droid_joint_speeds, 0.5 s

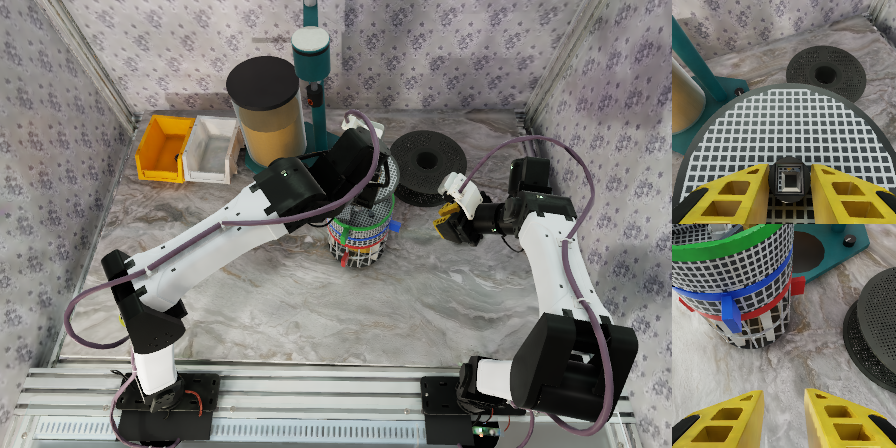R joints -10 80 61 -50 -44 -60, 314 -246 175, 39 62 -68, 85 -53 0, 22. L joints -58 111 119 -52 -26 -23, 342 -78 299, 72 -28 -64, -37 -93 -1, 22. Camera -84 -49 877, 48 2 -88, 1 -100 -2

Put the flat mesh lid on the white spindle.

[0.00, 0.00, 0.00, 0.00, 0.00, 0.00, 0.76, 0.00, -0.01, -0.04, 0.01, 0.00, -0.01, 1.00]
